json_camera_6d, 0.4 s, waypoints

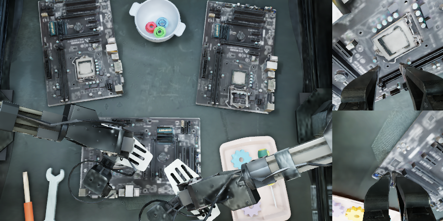R 59 193 821, -4 18 98, -60 -79 13, 0. L -101 93 829, -3 19 98, -87 -50 6, 29. Camera 865, 3 -19 -98
{"right": {"position": [0.059, 0.193, 0.821], "rotation": [-0.797, 0.587, -0.139, -0.602, -0.788, 0.127], "gripper": 0.000}, "left": {"position": [-0.101, 0.093, 0.829], "rotation": [-0.498, 0.848, -0.179, -0.866, -0.496, 0.064], "gripper": 0.029}}

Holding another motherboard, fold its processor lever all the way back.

{"right": {"position": [0.059, 0.194, 0.829], "rotation": [-0.798, 0.587, -0.138, -0.602, -0.789, 0.127], "gripper": 0.000}, "left": {"position": [-0.106, 0.096, 0.844], "rotation": [-0.502, 0.844, -0.187, -0.862, -0.506, 0.033], "gripper": 0.029}}
